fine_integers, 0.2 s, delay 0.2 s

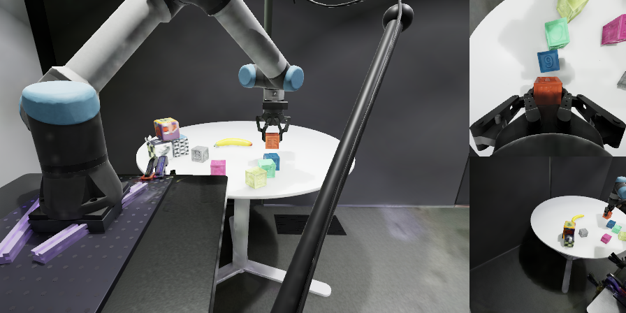R 570 -455 102, -1 0 -100, 5 100 0, 50. Camera -507 -319 436, 93 1 -36, 1 -100 0
57002,-45490,10249,-817,-31327,0,5030

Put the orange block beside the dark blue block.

56733,-44266,3900,1338,-31311,8,1018
